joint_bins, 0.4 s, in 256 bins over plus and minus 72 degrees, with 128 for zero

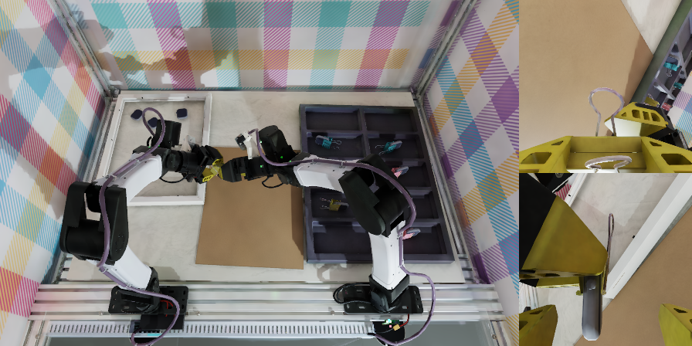R joints 40 115 71 8 -36 29, 336 103 114, 13 87 -48, 55 -47 -69, 66. L joints -9 93 56 -21 38 -55, 352 141 118, 30 -67 -68, 43 -54 72, 41. Camera -167 10 960, 51 0 -86, 0 -100 -1

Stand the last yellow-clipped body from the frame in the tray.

128 128 128 128 128 128 181 128 128 128 128 128 128 80
